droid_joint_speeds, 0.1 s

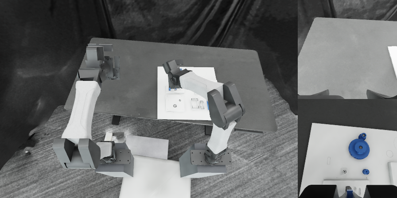R joints 29 108 73 -26 24 20, 390 -94 53, 60 -13 -79, 0 -99 16, 9. L joints 0 73 72 -41 0 1, 342 248 229, 75 -1 -66, -2 -100 -1, 74. Camera -131 50 871, 47 1 -88, 1 -100 -1

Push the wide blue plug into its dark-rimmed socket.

[0.01, 0.05, 0.01, -0.05, 0.04, 0.04, 1.00, 0.00, 0.00, 0.00, 0.00, 0.00, 0.00, 0.00]
